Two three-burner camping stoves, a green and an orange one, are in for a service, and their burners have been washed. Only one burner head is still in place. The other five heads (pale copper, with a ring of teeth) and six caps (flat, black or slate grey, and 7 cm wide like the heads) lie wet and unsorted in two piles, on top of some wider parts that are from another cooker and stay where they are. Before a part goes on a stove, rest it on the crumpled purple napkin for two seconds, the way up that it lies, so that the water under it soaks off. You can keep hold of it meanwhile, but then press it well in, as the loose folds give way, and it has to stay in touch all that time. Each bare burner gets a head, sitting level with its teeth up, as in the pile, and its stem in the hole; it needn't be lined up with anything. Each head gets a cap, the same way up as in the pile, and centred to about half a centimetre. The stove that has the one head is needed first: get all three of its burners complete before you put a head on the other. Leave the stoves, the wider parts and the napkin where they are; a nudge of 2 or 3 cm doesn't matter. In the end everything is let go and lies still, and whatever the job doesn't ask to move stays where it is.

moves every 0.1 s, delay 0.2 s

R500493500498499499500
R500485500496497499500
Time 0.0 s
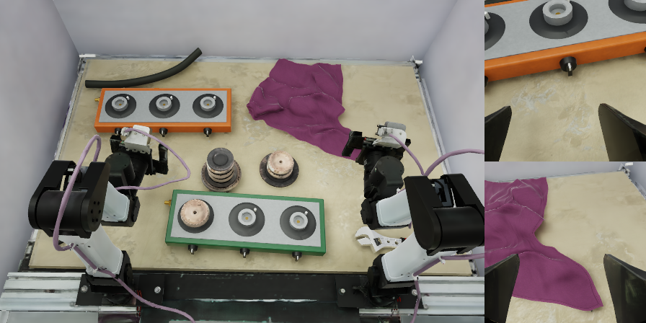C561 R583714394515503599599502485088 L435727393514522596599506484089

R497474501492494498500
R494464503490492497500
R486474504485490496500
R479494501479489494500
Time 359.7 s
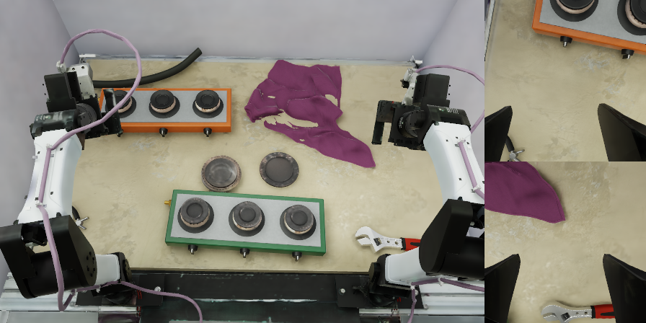C561 R593706382508584553599500485087 L408696387486572568598499522087

L494506487496499499500
L493505487496499499500
L493505488497499499500
L493504488497500499500
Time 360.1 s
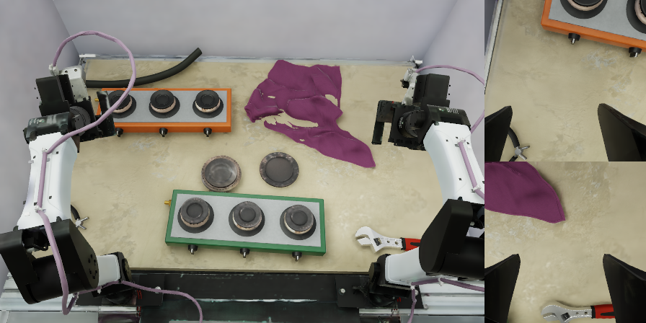C561 R593706382508584553599500485087 L406696385484572567597500523087

L496504489
L499504491
L501505493497500499500
L501505493497500499500
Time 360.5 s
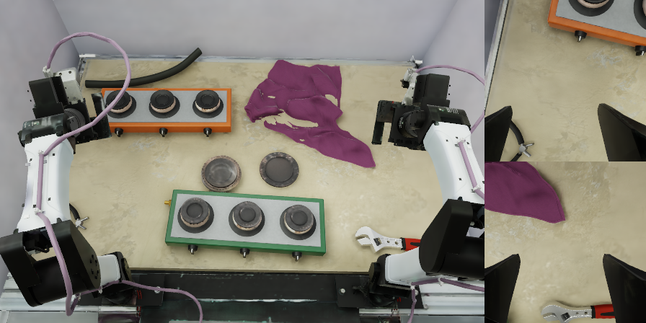C561 R593706382508584553599500485087 L403696383484573567597500524087

L501505493497500499500
L501504494
L501503496
L500501498
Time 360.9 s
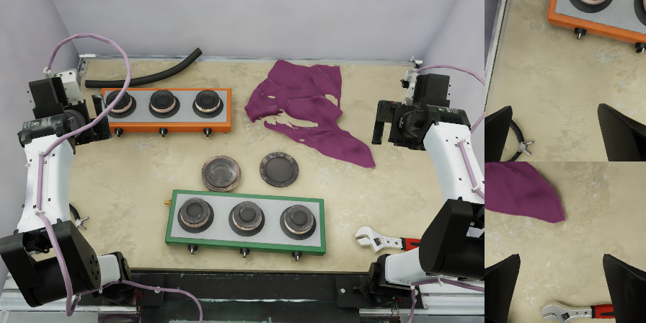C561 R593706382508584553599500485087 L404697382484574566597500524087

hold
hold
hold
hold
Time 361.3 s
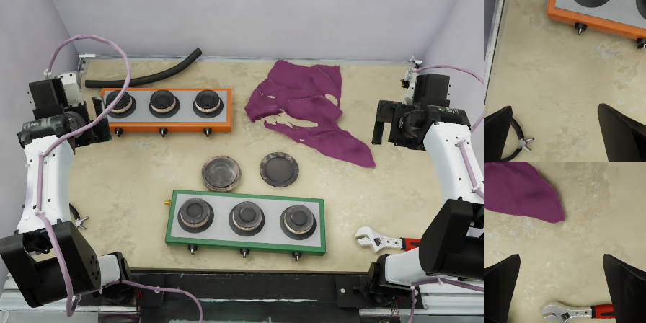C561 R593706382508584553599500485087 L404697381485575565597499524087

hold
hold
hold
hold
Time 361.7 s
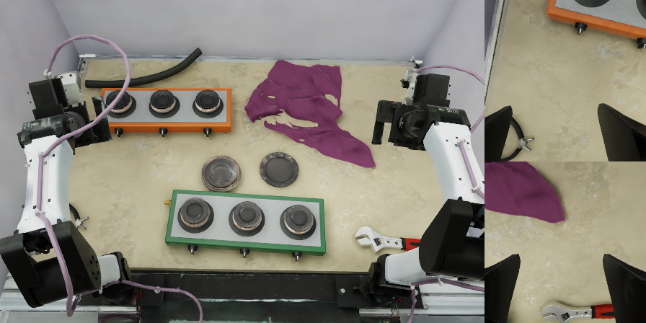C561 R593706382508584553599500485087 L404697381485575565597499524087

hold
hold
hold
hold
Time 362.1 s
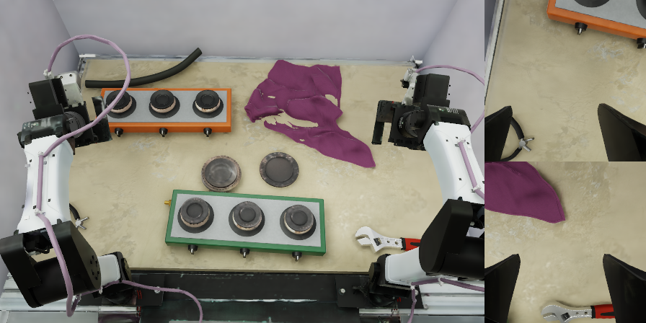C561 R593706382508584553599500485087 L404697381485575565597499524087

hold
hold
hold
hold
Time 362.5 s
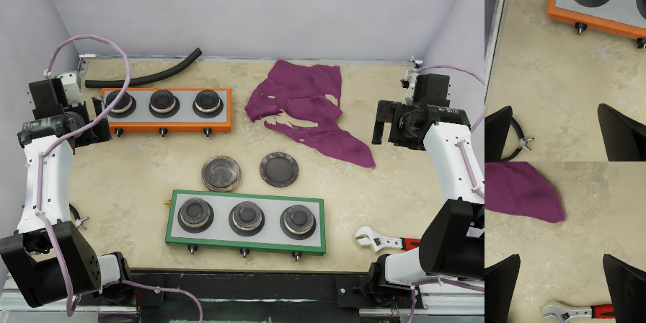C561 R593706382508584553599500485087 L404697381485575565597499524087

done
